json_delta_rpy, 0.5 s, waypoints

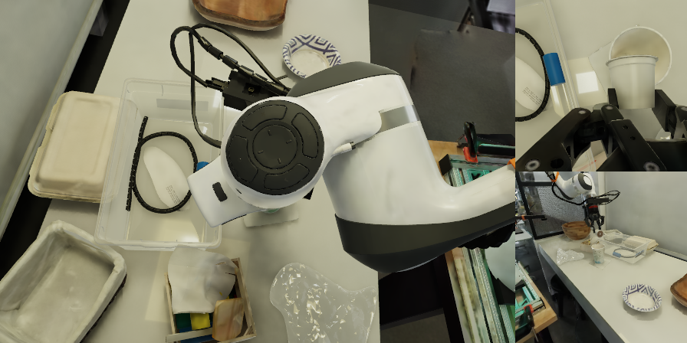R 539 -62 199, -13 -38 -92, -96 27 2, 39. Camera 631 216 751, -13 -46 -88, -99 -1 15

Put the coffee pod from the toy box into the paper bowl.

{"arm": {"position": {"x": -62.1, "y": -201.7, "z": -21.8}, "rotation": {"roll": -4.8, "pitch": 1.1, "yaw": -13.8}, "grip": 0.33}}
